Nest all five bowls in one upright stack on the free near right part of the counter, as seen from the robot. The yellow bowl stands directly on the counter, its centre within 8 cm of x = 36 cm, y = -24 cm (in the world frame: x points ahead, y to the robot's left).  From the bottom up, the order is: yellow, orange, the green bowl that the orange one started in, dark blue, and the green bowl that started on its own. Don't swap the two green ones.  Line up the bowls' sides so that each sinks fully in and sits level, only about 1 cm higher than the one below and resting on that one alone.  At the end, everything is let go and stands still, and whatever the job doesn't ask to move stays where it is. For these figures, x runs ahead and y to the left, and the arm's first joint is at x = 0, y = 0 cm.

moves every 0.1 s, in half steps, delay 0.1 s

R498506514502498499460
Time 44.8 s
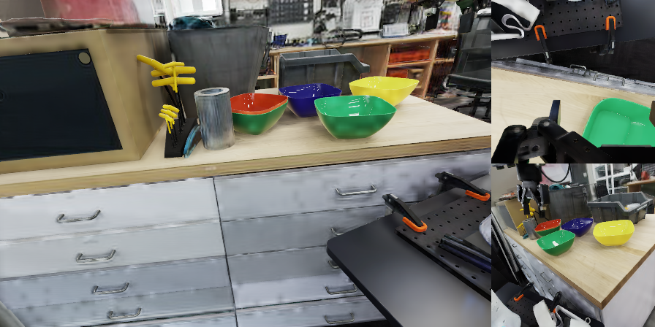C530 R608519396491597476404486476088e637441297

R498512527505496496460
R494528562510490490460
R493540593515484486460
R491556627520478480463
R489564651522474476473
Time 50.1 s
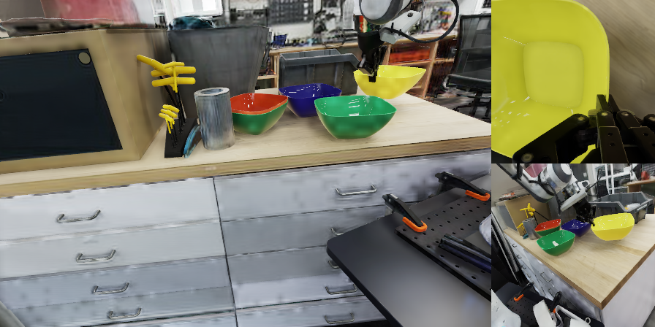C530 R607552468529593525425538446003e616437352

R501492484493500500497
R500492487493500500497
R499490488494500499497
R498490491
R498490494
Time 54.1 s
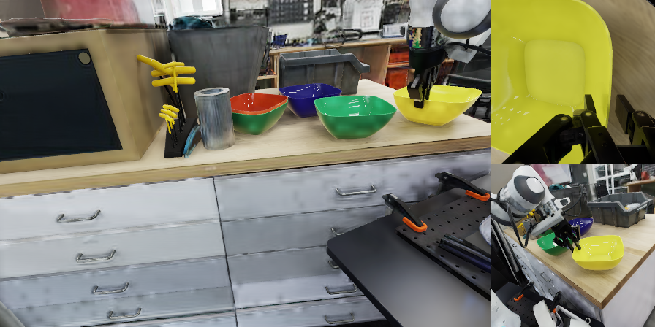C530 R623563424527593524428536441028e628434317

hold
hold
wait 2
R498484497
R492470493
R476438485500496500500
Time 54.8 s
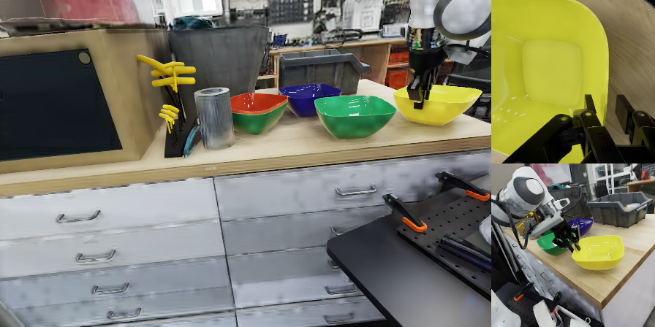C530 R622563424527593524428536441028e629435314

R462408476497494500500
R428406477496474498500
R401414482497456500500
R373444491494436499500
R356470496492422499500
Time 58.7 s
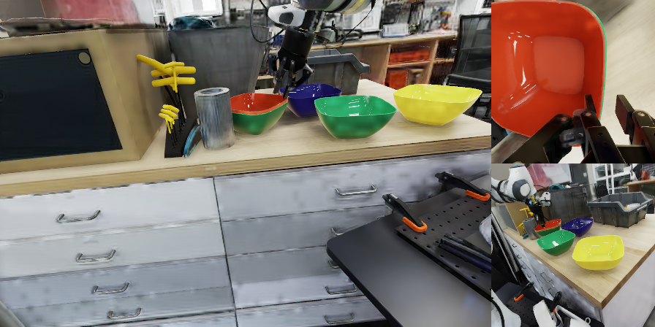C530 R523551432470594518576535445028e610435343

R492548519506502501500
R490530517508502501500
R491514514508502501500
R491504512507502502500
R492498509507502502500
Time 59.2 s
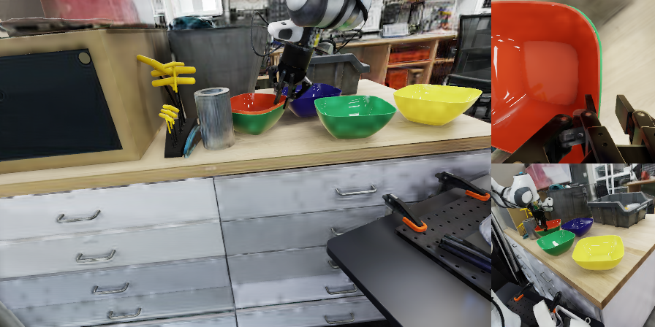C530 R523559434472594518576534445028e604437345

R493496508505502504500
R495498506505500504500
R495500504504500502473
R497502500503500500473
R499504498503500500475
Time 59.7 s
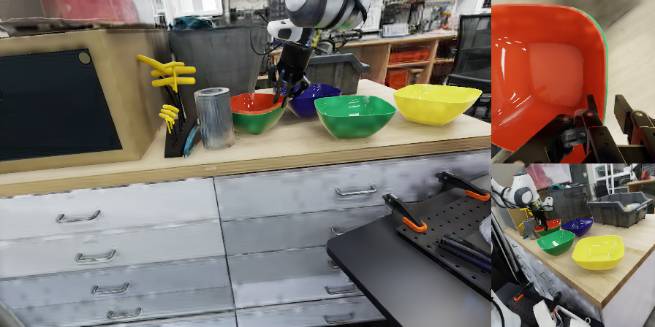C530 R522558435470593520576536445015e603437345

R502504499500500500485
R503502498500500500495
R506502498
R506486498
R506472498
R515432496
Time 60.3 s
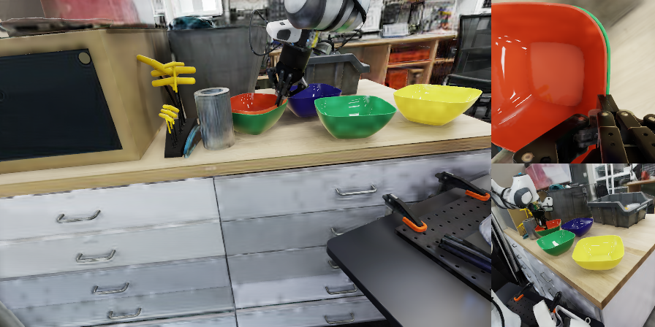C530 R522558435470593521576536446003e604437345

R524394495
R541366491
R557352489
R560372490496504501498
R556400488496504501498
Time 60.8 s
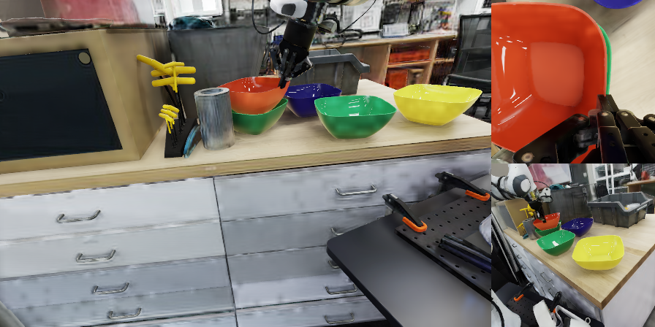C530 R525543436470593522576537447003e614435341

R539438485
R525470486
R518488487496504495498
R514496489496504495498
R516494491496504495498
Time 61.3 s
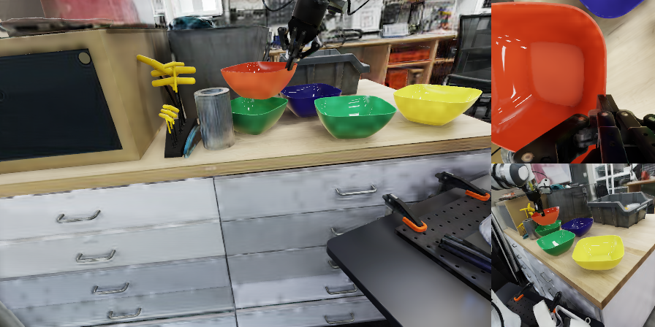C530 R529533435468592521576538447003e624434338

R515494494496504495498
R514490495
R508490497
R504490499
R500494500
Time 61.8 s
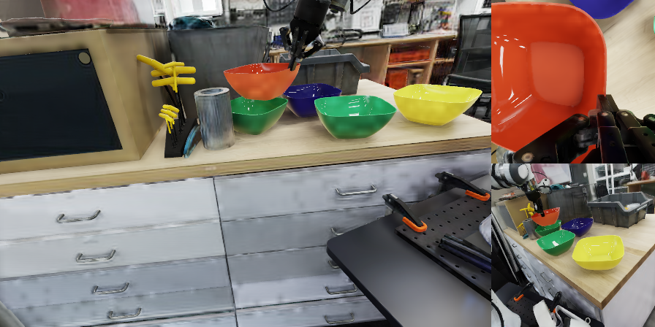C530 R531533434470593520575536445003e625434337

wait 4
R500502503
R500502503
R500502503
R500502503
R500502503
R500502503
R514502502502508499498
R528502501502516499498
R564502495500538500498
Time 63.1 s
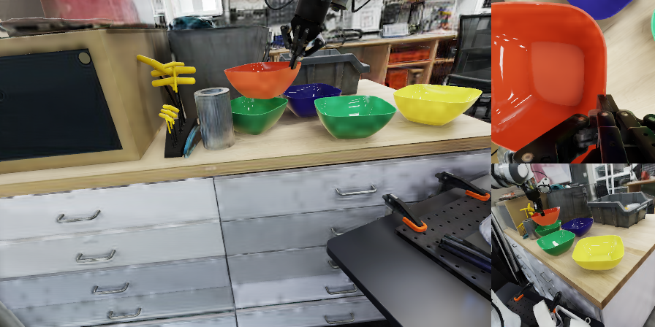C530 R532532435472593522574536443003e627434336

R596502485500554503498
R629500472500572503498
R652496463502582506498
R665494456502590506498
R669494452502592506498
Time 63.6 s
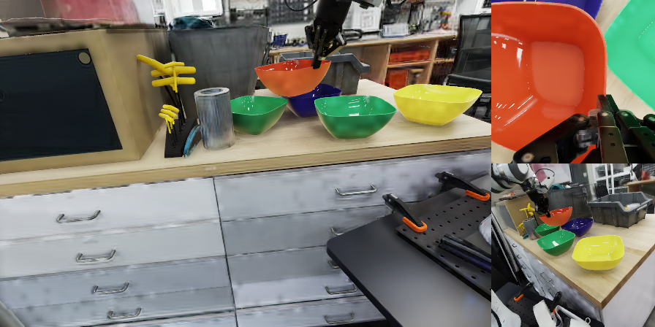C530 R552534436485594531547534419003e632434329

R669496452502594506498
R668498453504594505498
R666500455504596505498
R665500456504596505498
R661506458505594504498
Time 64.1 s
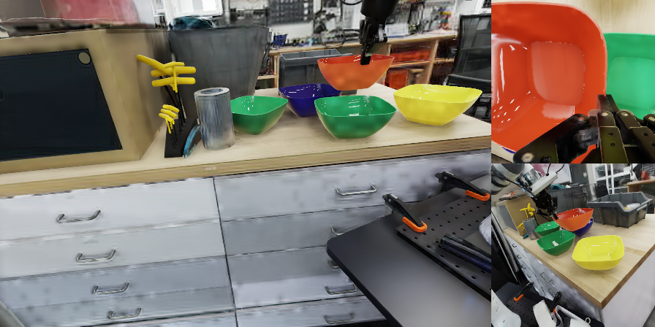C530 R584533431505594534490535407003e638437311

R660510459505594504498
R655534460504592502498
R649554462504590502498
R611590468503568500498
R575616476503546500498
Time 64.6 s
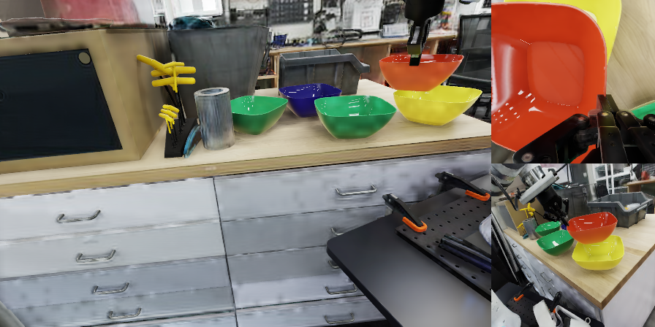C530 R618538425526593525435536433003e634439302

R530616487501524502498
R504608495502510503498
R492584499
R488564501
R488540501
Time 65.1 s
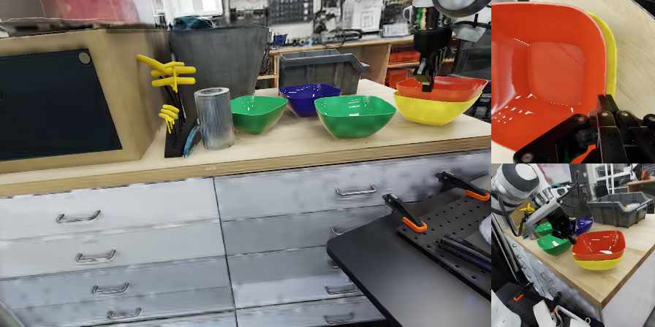C530 R624554423529593522428537441003e629436308

R488524501
R490514500
R490510500
R492510499504496505526
R492510499504496505526
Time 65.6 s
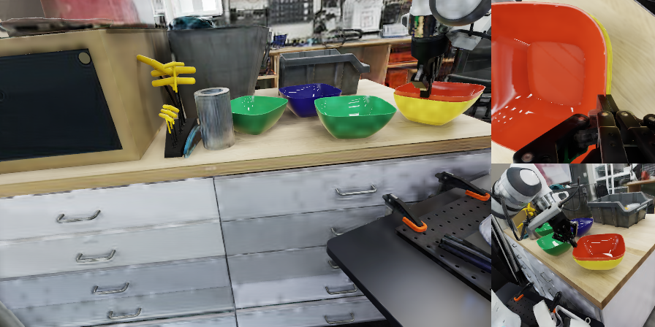C530 R623557424529593522428536441004e628435311

R493510498502498503523
R495508496501498502514
R496506495
R498504497
hold
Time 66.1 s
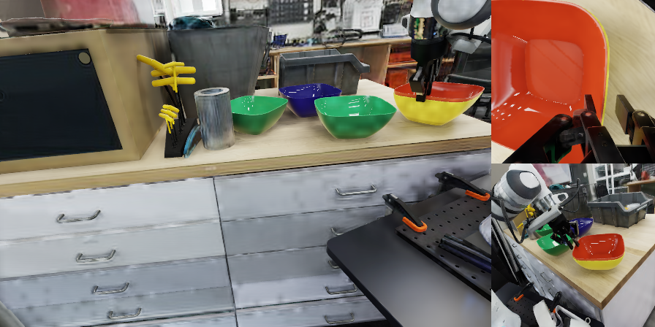C530 R622558424527593524428536440028e627435310

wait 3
R495482496
R490464493
R469430486500494500500
R451402475497490500500
R412410479497466500500
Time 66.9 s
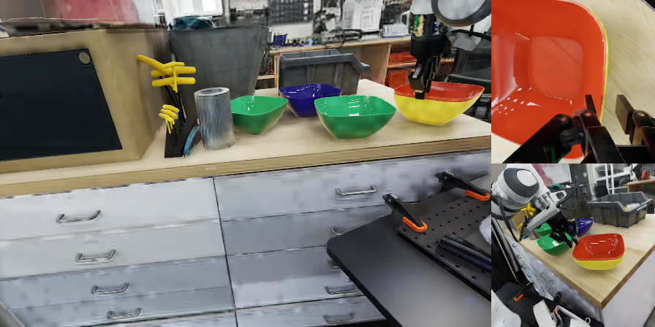C530 R620553424528593525429538440028e629436307

R382428486496444501500
R355464494493424500500
R342490499492412499500
R330506511492404499500
R324514520491400502500
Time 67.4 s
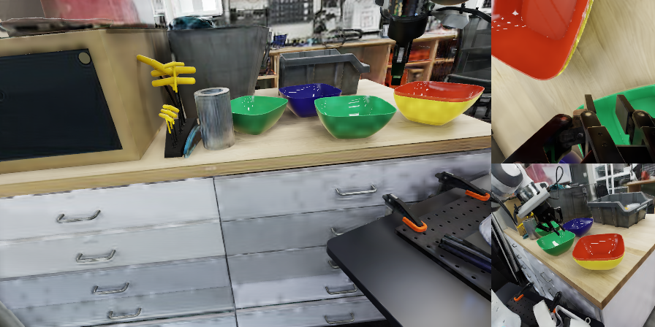C530 R598545423517592536457540419028e635438303

R324518525490398500500
R323520531490398500500
R323522534492398499500
R322522537493400498500
R321524538495400496500
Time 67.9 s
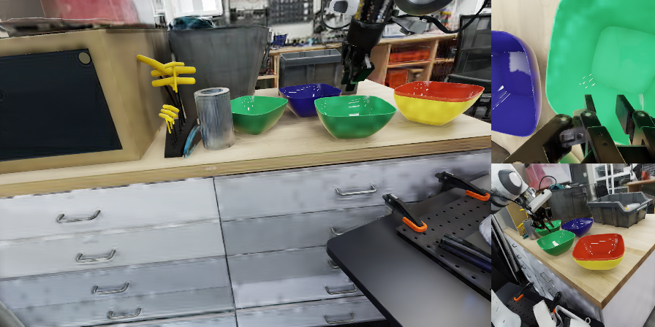C530 R562547426490592537520539410028e632435320

R320524541495398496500
R330522541496404495500
R340522543499410496500
R372518539502428496500
R400514533502444496500
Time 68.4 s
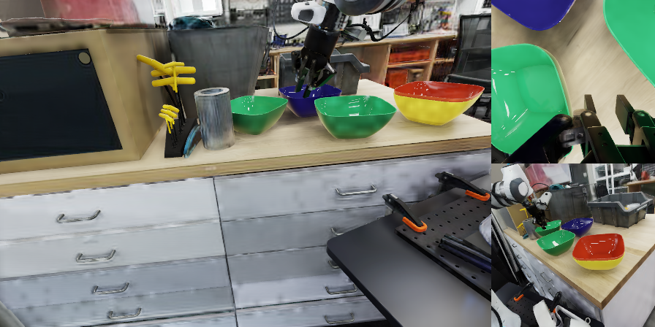C530 R533550429473593524566536434028e621434337

R438508527502464496500
R463504518500478497500
R480500510499488498500
R488496504497492500500
R488496501498494501500
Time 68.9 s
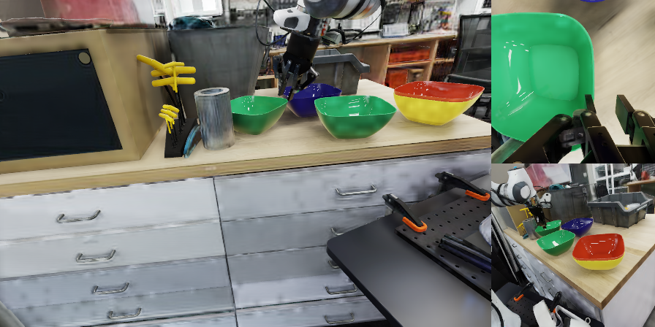C530 R526552433471593523574536444028e612435342

R489496498496494501500
R490498497497494500500
R493500498
hold
hold
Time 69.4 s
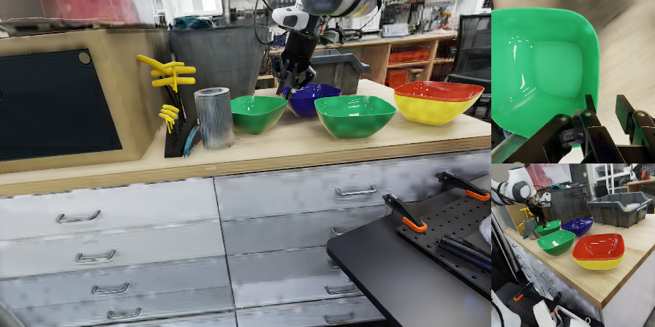C530 R525551433470593521576536446028e611435342

hold
hold
hold
hold
R497512502
R492526506500502500500
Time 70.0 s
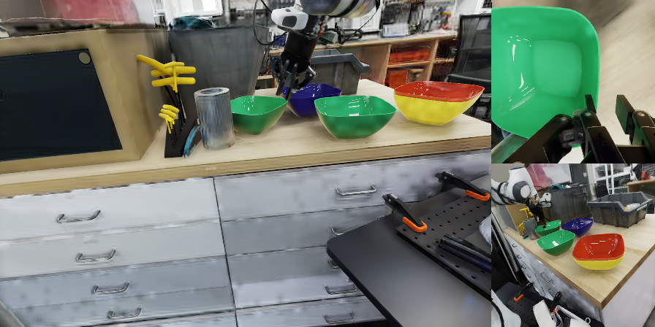C530 R525552433471593520576536446028e610435343

R486546511
R479558516
R477558520
R477552522506502501500
R482534519507502502500
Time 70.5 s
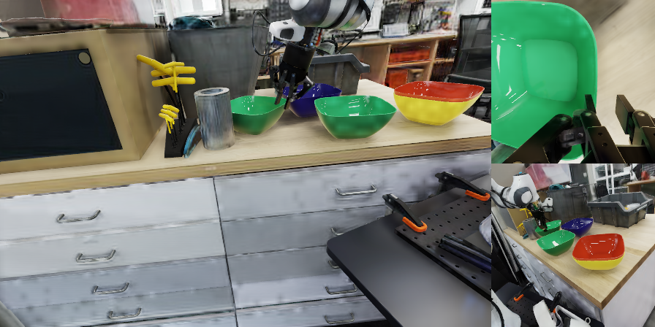C530 R523559433471594518576534444028e604437345

R486516515507502502500
R491504512507502502500
R494498509507500502500
R493496508505500504472
R495498506505500504472
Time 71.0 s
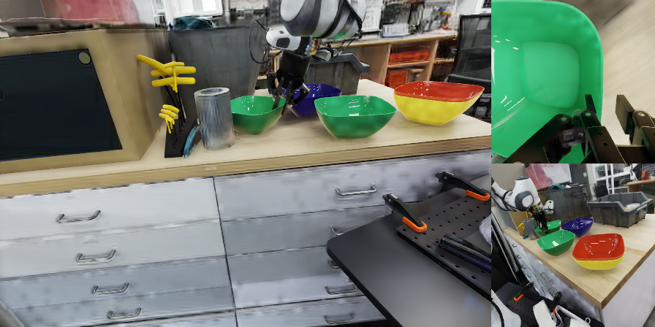C530 R522563434471594519576534445026e600438346

R496500505504502502475
R501502504503502500485
R504486502502502499495
R507466500
R517420500
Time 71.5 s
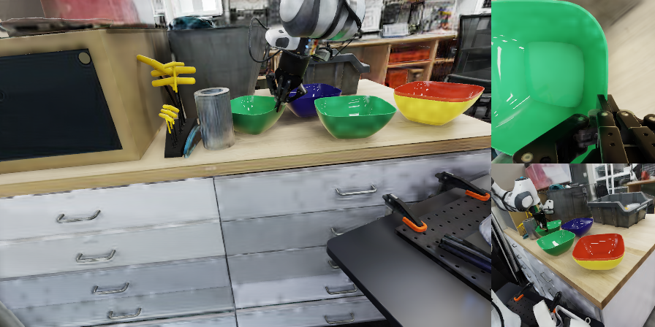C530 R521562435471593521576536446003e602438345

R528376497
R548346491
R571332484494502502497
R574360482494504502497
R570394480493504500497
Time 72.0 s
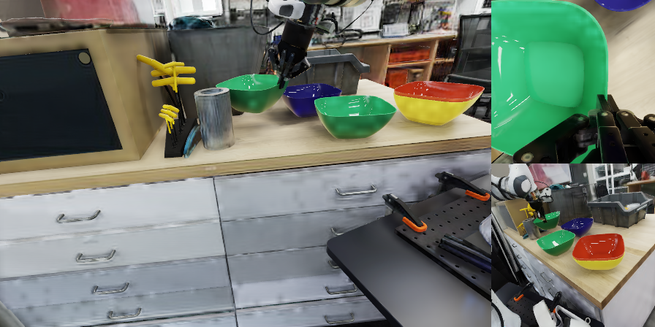C530 R524542437470593523576538447003e613435342

R550440477494504499497
R533476477495504496497
R524498479496504495497
R520506483495504494497
R518504484496504495497
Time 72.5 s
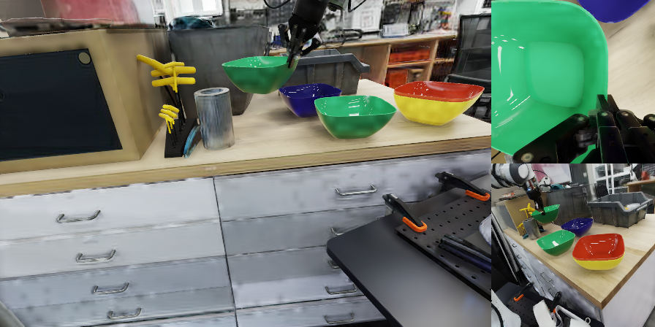C530 R530532436469592522575538447003e624434337

R516500485495504496497
R513498488
R510496490
R507496492
R504498495
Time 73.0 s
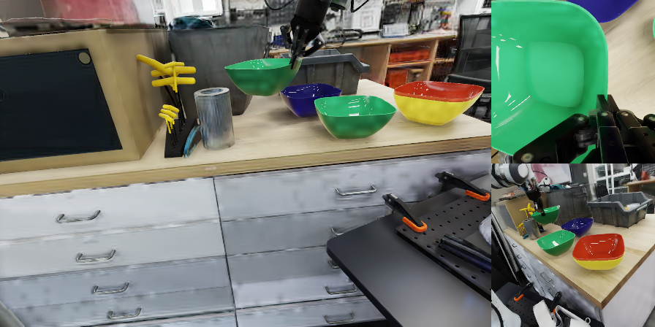C530 R532532435471593521575536445003e625434337

hold
hold
hold
hold
hold
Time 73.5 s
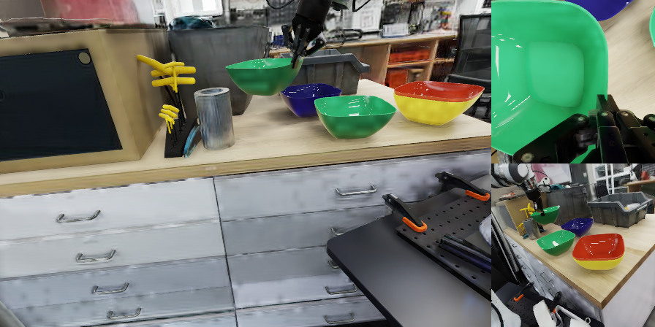C530 R532532434470593520575536445003e626434336

hold
R498500504
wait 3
R514500502502508499497
R528500501502518499497
R566500498502538499497
R600498492501556502497
R634496484502574503497
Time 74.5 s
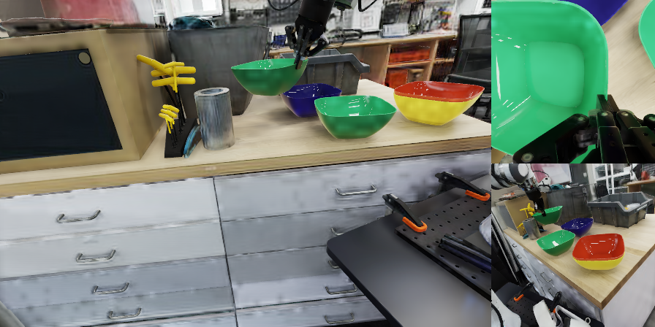C530 R539533435476594524566534433003e629434333

R655492476502586503497
R664492469502592503497
R669492465502596503497
R670492467504596502497
R671494468503598500497
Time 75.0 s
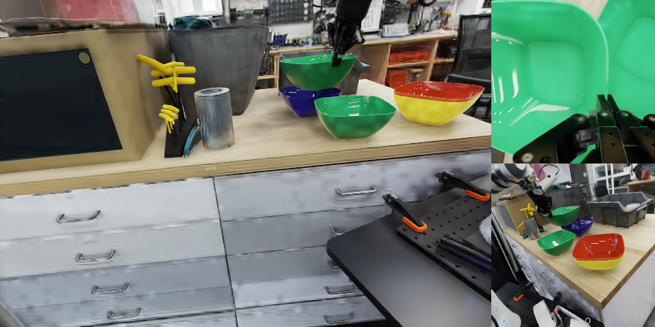C530 R565533434491594533524535409003e637435321

R671496468504598499497
R670496469504598499497
R669500472503598498497
R668504473503598498497
R664524474502596496497
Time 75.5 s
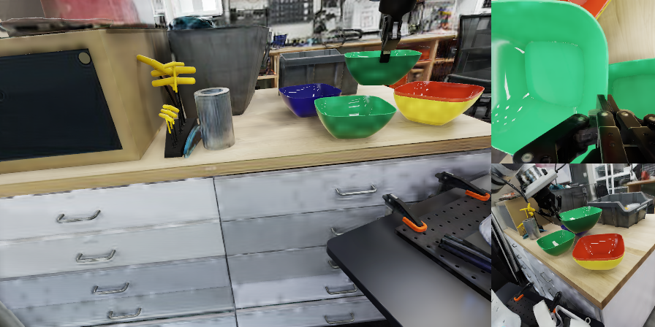C530 R600533430514594532459534415003e637438305

R659546475502594496497
R623582480502572496497
R588612484501552494497
R544614495502528496497
R516606501500514497497
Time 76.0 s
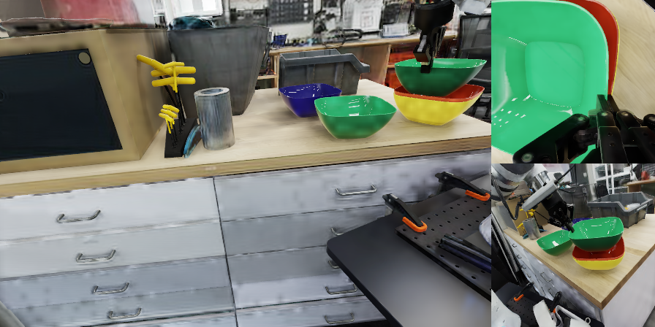C530 R623545425527593523427536441003e631438304

R502580506
R499560508
R500536510
R502522509
R503512508
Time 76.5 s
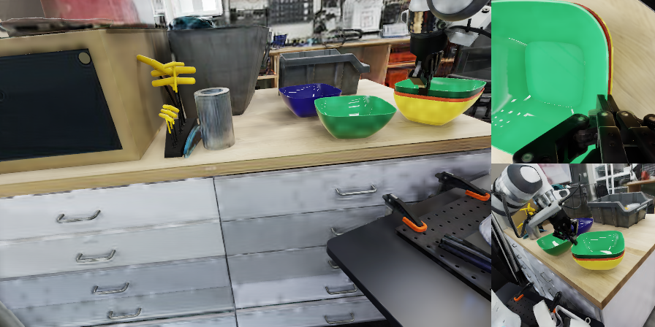C530 R623555425528594521426535443003e628435311

R503506508
R503508508504498499525
R502508506504498499525
R502508503502500499523
R502510499500500500514
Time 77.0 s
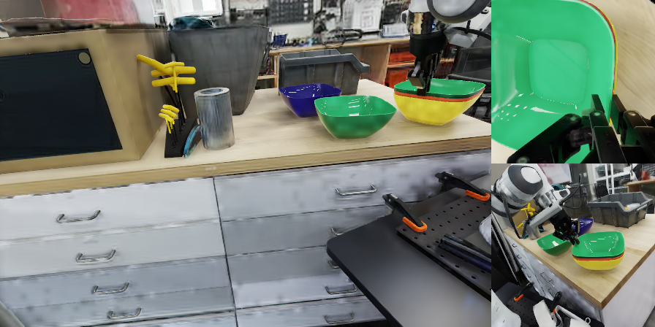C530 R623555426528593523426537443019e627435312

R499510496
R499506498
hold
hold
R501496502
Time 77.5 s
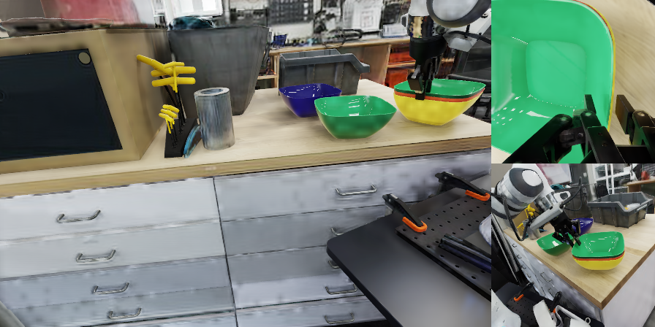C530 R623557426528593523426536443028e626435312

R501496502
R501496502
R501496502
R501496502
R501496502
R501496502
R501496502
R495480496
R490464493
R469432489500496500500
R450408480497492500500
R405420494494474499500
R373444511493456500500
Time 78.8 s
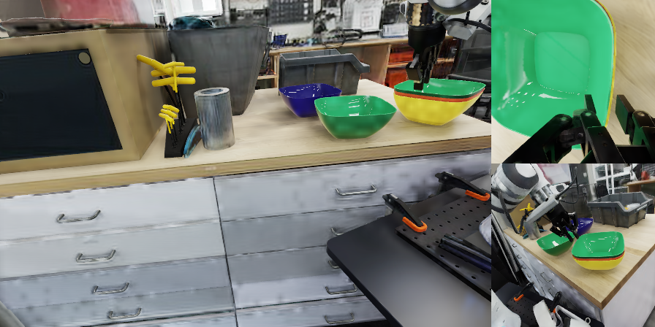C530 R618546427528592527428539442028e628436308

R343482531490440500500
R329512546489432498500
R317528563489426498500
R309540576489422498500
R306544582489422498500
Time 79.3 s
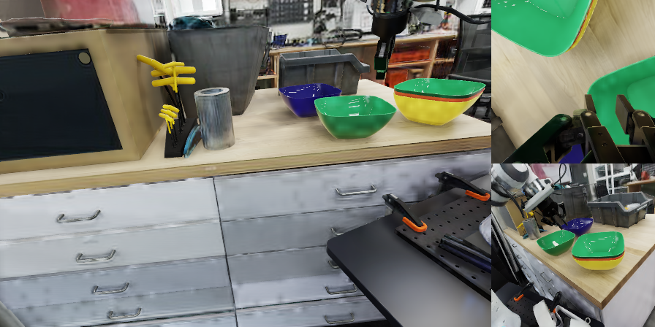C530 R591542434517591537454540421028e628435313

R306546584489422498500
R316544581490426497500
R326542579490430497500
R363536564492444496500
R393530551493458498500
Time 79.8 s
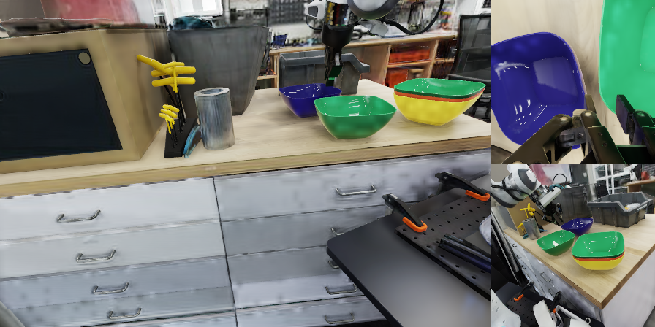C530 R559547447501592539494539408028e618434335

R434524532493474498500
R460518517494484499500
R476512508496490501500
R481508502496492501500
R484508499496494501500
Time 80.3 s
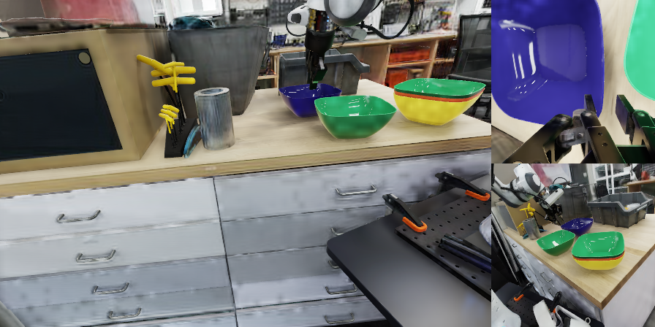C530 R550549452497593538506538408028e612435344

R486508498496494501500
R488510497
R492508499
R496506501
hold
